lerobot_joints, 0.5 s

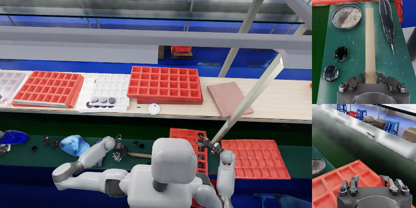R joints 93 -59 -116 111 6 -20 -65, 423 -312 190, 65 55 -53, 70 -70 14, 53. L joints 45 -14 19 -106 -9 5 50, 306 254 61, 3 -50 -87, -99 7 -8, 25. Camera -129 22 1470, 57 2 -82, 4 -100 1
{"right_j1.pos": 93.4, "right_j2.pos": -59.1, "right_j3.pos": -116.3, "right_j4.pos": 111.3, "right_j5.pos": 5.8, "right_j6.pos": -19.8, "right_j7.pos": -65.5, "right_grip.pos": 59, "left_j1.pos": 44.7, "left_j2.pos": -13.7, "left_j3.pos": 18.8, "left_j4.pos": -106.0, "left_j5.pos": -8.9, "left_j6.pos": 5.2, "left_j7.pos": 50.3, "left_grip.pos": 28}

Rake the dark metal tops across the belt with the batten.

{"right_j1.pos": 93.4, "right_j2.pos": -59.1, "right_j3.pos": -116.3, "right_j4.pos": 111.3, "right_j5.pos": 5.8, "right_j6.pos": -19.8, "right_j7.pos": -65.5, "right_grip.pos": 59, "left_j1.pos": 44.7, "left_j2.pos": -18.9, "left_j3.pos": 20.7, "left_j4.pos": -98.8, "left_j5.pos": -8.0, "left_j6.pos": 6.1, "left_j7.pos": 51.9, "left_grip.pos": 0}
